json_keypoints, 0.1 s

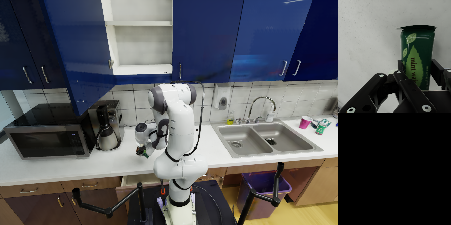R 419 195 282, 39 4 -92, -76 57 -30, 42. Camera -518 126 1120, 87 -12 -47, -14 -99 0
{"arm": {"points": [372.0, 190.2, 392.8, 442.4, 177.3, 291.6, 394.8, 213.0, 273.1]}}

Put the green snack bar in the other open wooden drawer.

{"arm": {"points": [320.1, 216.3, 388.7, 372.5, 214.6, 280.2, 352.6, 222.6, 272.8]}}
